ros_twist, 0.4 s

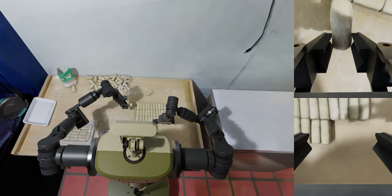R 322 -168 120, 25 2 -97, 3 -100 -2, 78. L 486 123 83, 9 -30 -95, -96 -28 0, 25. Camera -168 -37 1218, 54 -1 -84, 2 -100 2

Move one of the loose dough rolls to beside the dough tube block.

right_twist: {linear: {x: 0.000, y: 0.000, z: 0.000}, angular: {x: 0.00, y: 0.00, z: 0.00}}
right_gripper: {position: 0.078}
left_twist: {linear: {x: -0.125, y: -0.037, z: -0.066}, angular: {x: 0.01, y: -0.02, z: -1.19}}
left_gripper: {position: 0.025}
